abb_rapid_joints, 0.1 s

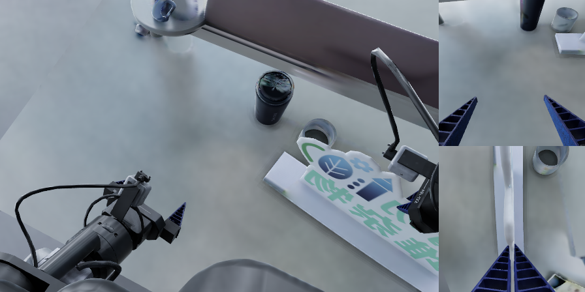R joints -64 -64 47 -95 -89 87 -124, 400 -210 196, -1 25 -97, 98 -21 -6, 6. L joints 49 17 -11 -142 11 29 94, 249 220 104, 81 -12 -58, -14 -99 0, 103. Camera 132 33 875, 32 15 -94, 43 -90 0
T_ROB_R: MoveAbsJ [-64.5,-63.6,47.4,-94.6,-89.1,86.6,-124.5], vmax, fine, tool0;
T_ROB_R: g_MoveTo 6.2;
T_ROB_L: MoveAbsJ [48.7,16.8,-11.3,-141.5,11.1,29.3,93.6], vmax, fine, tool0;
T_ROB_L: g_MoveTo 103.4;

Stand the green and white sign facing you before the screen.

T_ROB_R: MoveAbsJ [-66.7,-64.8,45.9,-95.3,-90.8,88.6,-123.7], vmax, fine, tool0;
T_ROB_R: g_MoveTo 0.0;
